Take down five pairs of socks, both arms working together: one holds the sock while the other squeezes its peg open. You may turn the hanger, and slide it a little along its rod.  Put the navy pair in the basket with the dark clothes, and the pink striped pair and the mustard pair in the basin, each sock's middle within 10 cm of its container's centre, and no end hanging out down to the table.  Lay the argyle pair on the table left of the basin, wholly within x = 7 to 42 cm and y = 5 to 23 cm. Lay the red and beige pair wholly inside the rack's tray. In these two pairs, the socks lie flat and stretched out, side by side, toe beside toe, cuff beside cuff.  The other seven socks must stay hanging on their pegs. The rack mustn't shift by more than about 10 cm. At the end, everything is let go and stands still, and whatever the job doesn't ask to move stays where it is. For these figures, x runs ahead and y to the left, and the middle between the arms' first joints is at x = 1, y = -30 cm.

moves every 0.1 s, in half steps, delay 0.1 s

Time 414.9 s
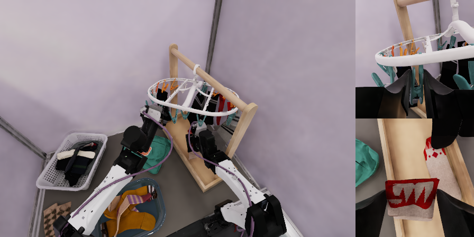C547 R526680377472544585595500532071 L486611373534467588594519471017

R511494485503508499500
R511498483503508499500
R509498489501506498500
R506500492
R503500497
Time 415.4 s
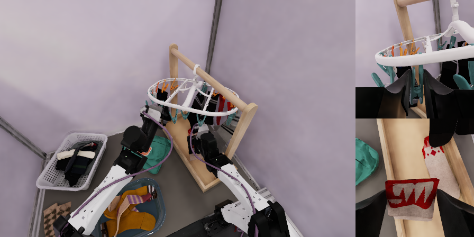C547 R527680375473543586595500530071 L486611373534467588594519471017

hold
hold
hold
hold
hold
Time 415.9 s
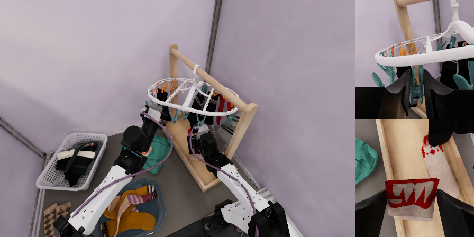C547 R528680375474543586596499529071 L486611373534467588594519471017

hold
hold
hold
hold
hold
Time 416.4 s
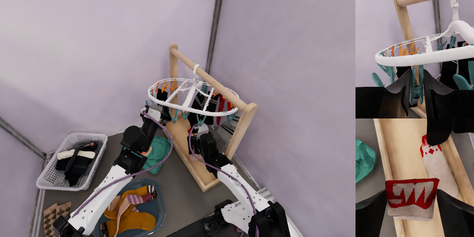C547 R528680375475544587596499528071 L486611373534467588594519471017

R492514518502496501500
R484534539502494501500
R477550555504490500500
R473562565504488500500
R474554563510486502500
R478540564516486504500
R476540557519486506500
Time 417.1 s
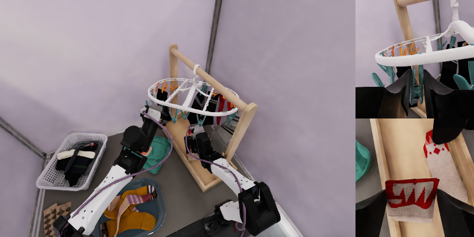C547 R524694383473547584595499531071 L486611373534467588594519471017

R479540552521486507500
R479536550521486507500
R479528552523488507500
R477516555523488507500
R477514555524490506500
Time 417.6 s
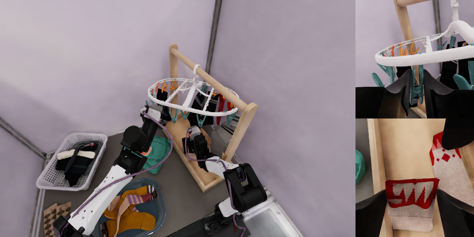C547 R521704390468542585594500535071 L486611373534467588594519471017

R478514554522490505500
R481510551522490505500
R487496542519492506500
R488490538519492506500
R491486537519492506500
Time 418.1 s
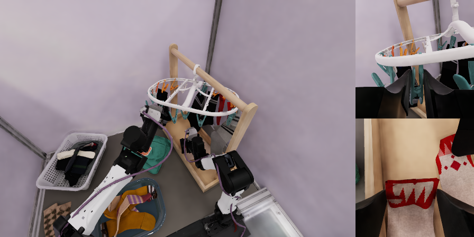C547 R517712396465537586593500538071 L486611373534467588594519471017

R491492537518492503500
R493490532514492502500
R494486530514492502500
R493482532514492502500
R493488532514492502500
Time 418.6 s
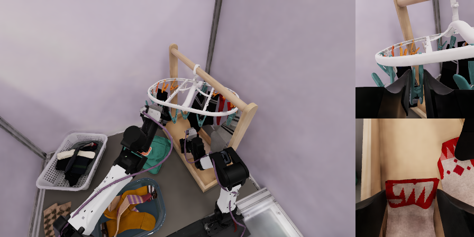C547 R516714398463535586592500539071 L486611373534467588594519471017

R493492532512492503500
R494494530512492503500
R495490528510494502500
R494486524511494500500
R494486519509494499500
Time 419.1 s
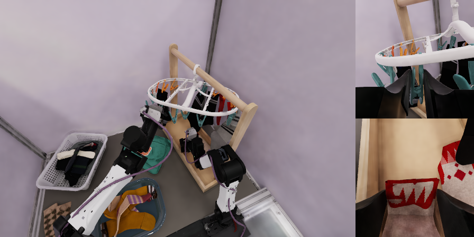C547 R516716401462532587592500540071 L486611373534467588594519471017

R495486517509494499500
R495486517509494499500
R495486517509494499500
R496488516506494500500
R498488510506496500500
